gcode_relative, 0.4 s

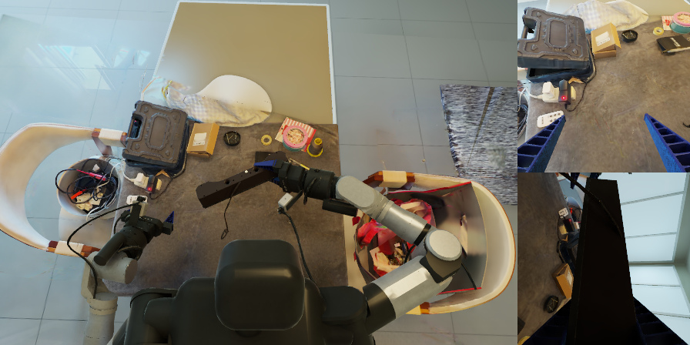R 424 -28 357, 27 92 -28, 20 23 95, 56. L 341 318 222, 77 -21 -60, -28 -96 -1, 103. Camera 37 -23 1312, 37 0 -93, -1 -100 0

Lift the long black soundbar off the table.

T1 G91 G1 X9.8 Y-6.0 Z42.1 A1.4 B-11.8 C2.4 S15.2
